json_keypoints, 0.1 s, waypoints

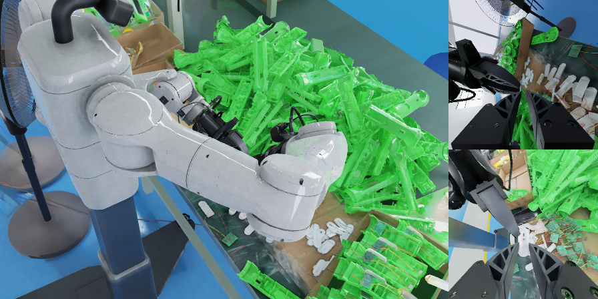R 327 -142 187, -15 65 -75, 94 -15 -32, 18. L 317 -103 188, 33 -82 -47, -35 36 -87, 19. Camera -205 -829 1141, 37 59 -71, 85 -53 0
{"right": {"points": [345.4, -220.1, 276.3, 309.3, -139.6, 192.7, 344.9, -145.2, 180.5]}, "left": {"points": [277.5, -4.5, 244.3, 310.1, -95.8, 171.0, 323.7, -109.7, 204.6]}}

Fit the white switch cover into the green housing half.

{"right": {"points": [345.4, -219.8, 276.7, 311.3, -140.0, 192.1, 343.1, -145.0, 181.3]}, "left": {"points": [278.8, -7.4, 245.7, 312.6, -99.8, 175.0, 324.5, -111.9, 204.7]}}
